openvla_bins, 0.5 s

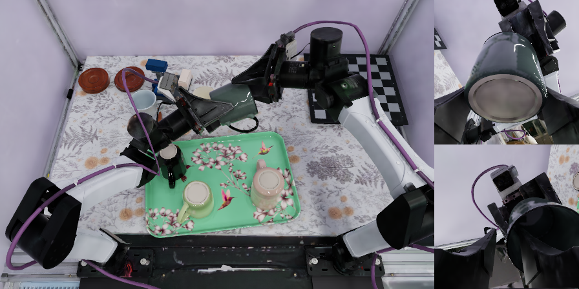R 49 -133 729, -93 -13 35, 23 53 82, 33. L 21 -81 765, 83 -56 0, -6 -8 -99, 86. Camera 948, -3 -51 -86

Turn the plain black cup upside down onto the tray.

172 137 119 130 139 121 96 127 129 131 127 123 132 129
